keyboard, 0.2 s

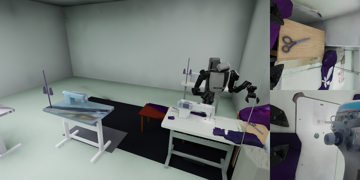R 1023 1052 1843, -36 82 -43, -89 -17 43, 45. L 1583 848 1773, -29 58 -76, -93 0 36, 92. Camera 1077, 0 34 94, 100 0 0

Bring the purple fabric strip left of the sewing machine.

R> a1 f2 x1
